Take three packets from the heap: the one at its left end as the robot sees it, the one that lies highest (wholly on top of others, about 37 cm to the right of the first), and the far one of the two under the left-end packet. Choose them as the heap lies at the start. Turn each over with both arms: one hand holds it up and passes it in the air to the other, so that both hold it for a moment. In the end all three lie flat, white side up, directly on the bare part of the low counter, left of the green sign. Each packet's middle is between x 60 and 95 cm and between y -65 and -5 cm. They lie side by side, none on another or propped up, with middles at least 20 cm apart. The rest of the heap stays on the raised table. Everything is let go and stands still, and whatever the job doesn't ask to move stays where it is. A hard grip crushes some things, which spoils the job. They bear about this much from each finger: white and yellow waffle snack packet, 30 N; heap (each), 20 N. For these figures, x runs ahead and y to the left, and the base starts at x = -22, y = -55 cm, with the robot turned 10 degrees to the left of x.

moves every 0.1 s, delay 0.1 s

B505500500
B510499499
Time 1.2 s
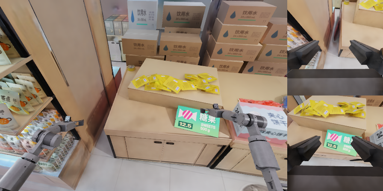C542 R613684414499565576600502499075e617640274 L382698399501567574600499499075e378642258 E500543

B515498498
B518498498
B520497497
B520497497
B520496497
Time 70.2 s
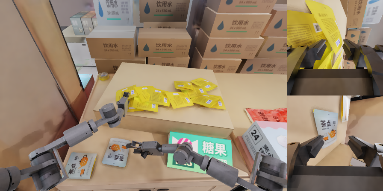C542 R480703351419553525446416504063e610641284 L473671432508539592504408539044e408626305 E500543

L501510509e501490513
L500510509
L501508507
L502503509
L502501512
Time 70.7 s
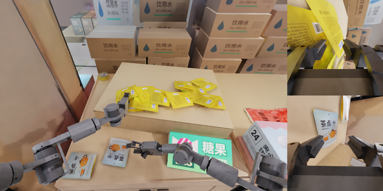C542 R480703351419553525446416504063e610641284 L473675437507539592504408539044e411622310 E500543

L502500513
L502499512e505488513
L502499510e504488512
L501499509
L501500506
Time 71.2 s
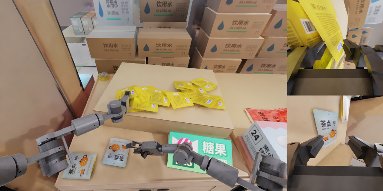C542 R480703351419553525446416504063e610641284 L474675443507539592504408539044e414618315 E500543

L501500506
L501500507
L501499507
L501499505
L501494504501501499500
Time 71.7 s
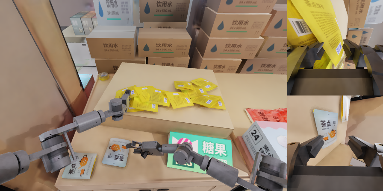C542 R480703351419553525446416504063e610641284 L474675446507539592504408539044e415616317 E500543

L501488504502502498500
L500490502503503495492e481503503
L500494500505505492492e476506500
L498497499505506491484
L497498499504505491491
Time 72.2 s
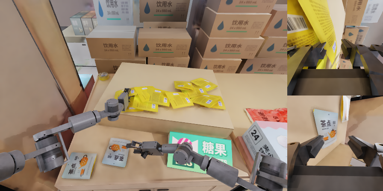C542 R480703351419553525446416504063e610641284 L475671447518531593495405532032e408617317 E500543

L497498499503505491487
L499499499503506491493
L499500499502504496483
L499501499501501500488
hold
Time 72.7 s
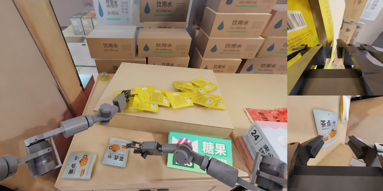C542 R480703351419553525446416504063e610641284 L474670447528524593486405529005e401620314 E500543

hold
hold
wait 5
L494498500
L489496500
L491498500
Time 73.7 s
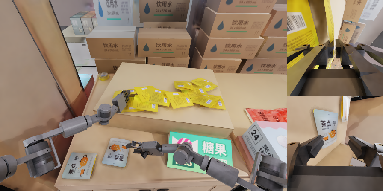C542 R480703351419553525446416504063e610641284 L472669446528524593486405529004e399621314 E500543

L491498497
L489496495
L487497494501500500500
L491498496
L491492488504500499500
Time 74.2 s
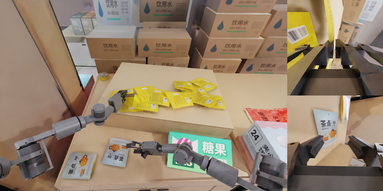C542 R480703351419553525446416504063e610641284 L467668444529523593486405528004e391623311 E500543

L489482479508500497500
L489473473508500498500
L493462470507500499500
L495479483503500499500
L497498496
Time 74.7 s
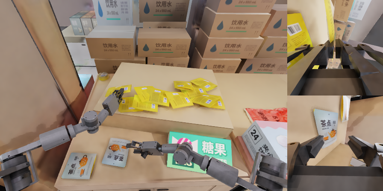C542 R480703351419553525446416504063e610641284 L464653432530510595482403516004e382628303 E500543

hold
hold
hold
L503495500501501501500e500499501
L512479500505506503500e495496505
L523460497511512507500e487492509
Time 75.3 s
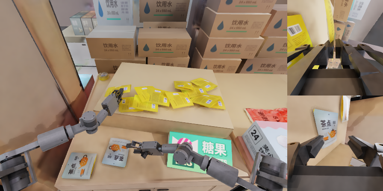C542 R480703351419553525446416504063e610641284 L466650432533509594485402514004e378627304 E500543

L533445491516517511500e481487514
L541437480520522515500e475482516
L545435466524525519500e470478517
L544440450527527522500e467474518
L540453436528528525500e464470517
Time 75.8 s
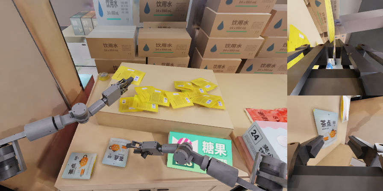C542 R480703351419553525446416504063e610641284 L488617417570491571514404474004e365617311 E500543

L532471425530529529500e463467515
L520489418530529530500e463465512
L505508418530527531500e464464509
L490524423529525531500e465461507
L477533430525524530500e467461505
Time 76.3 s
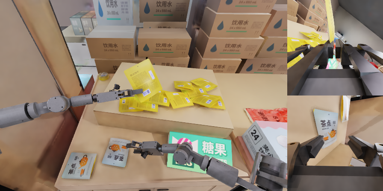C542 R480703351419553525446416504063e610641284 L497615373596515524529450418004e347600316 E500543

L466538442524522529500e471465501
L459538454521518526500e474469498
L457535465518515523500e477473496
L460528475514513519500e482478496
L468520485510509513500e487485496
